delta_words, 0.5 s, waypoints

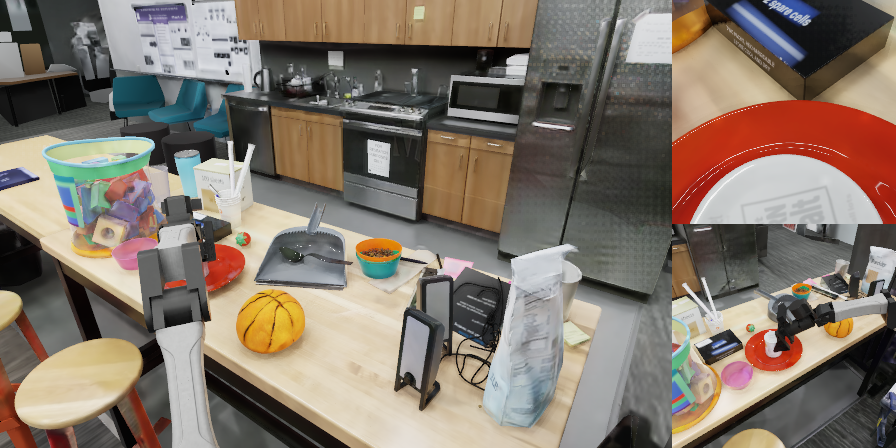R -392 562 956, -26 53 81, 96 4 28, 70. Camera 612, -1 44 90, 100 3 0

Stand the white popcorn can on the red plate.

R right 0 open 3
